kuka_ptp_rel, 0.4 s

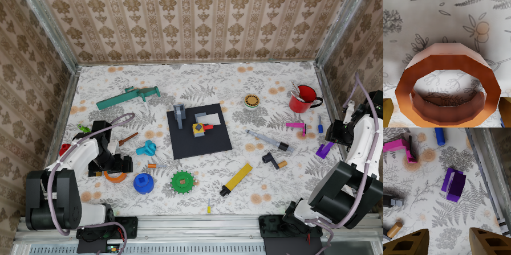R joints -38 80 70 -64 -5 -14, 245 -463 164, 25 -9 -96, -36 -93 0, 34. L joints -2 78 39 -51 0 -5, 193 306 33, 0 -1 -100, 10 -99 1, 93. Camera -161 0 965, 50 2 -87, 0 -100 -2

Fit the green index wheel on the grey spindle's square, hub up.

R: GRIP(34.6)
L: PTP_REL {A1 -12.58, A2 3.09, A3 8.84, A4 -4.72, A5 -0.50, A6 -4.83}
L: GRIP(67.7)
